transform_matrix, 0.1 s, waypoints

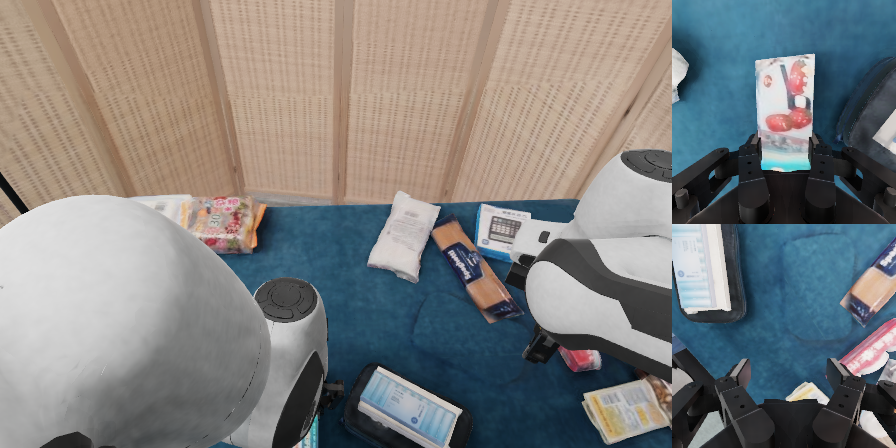R 330 -265 202, 2 -1 -100, 87 -50 2, 76. L 262 90 53, 0 -1 -100, 5 -100 1, 41. Camera -4 36 784, 68 1 -73, 3 -100 1
right matrix: 0.499 0.867 0.019 0.330 0.867 -0.499 -0.005 -0.265 0.005 0.019 -1.000 0.202; gripper: 0.076
left matrix: 0.998 0.055 0.000 0.262 0.055 -0.998 -0.010 0.090 -0.001 0.010 -1.000 0.053; gripper: 0.041

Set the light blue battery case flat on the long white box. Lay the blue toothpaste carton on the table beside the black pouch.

right matrix: 0.479 0.878 0.001 0.328 0.878 -0.479 -0.006 -0.271 -0.005 0.004 -1.000 0.202
left matrix: 0.997 0.074 -0.004 0.260 0.074 -0.997 0.000 0.094 -0.004 -0.001 -1.000 0.037; gripper: 0.032
